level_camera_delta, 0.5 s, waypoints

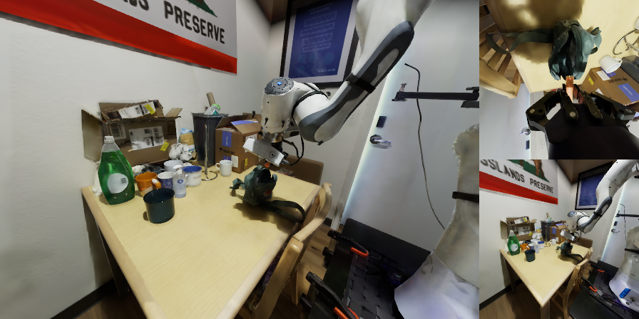R 143 218 635, 13 79 59, -81 -25 52, 20. Camera 422, 2 33 95, 100 -5 0

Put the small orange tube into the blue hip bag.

R500500496499499502480
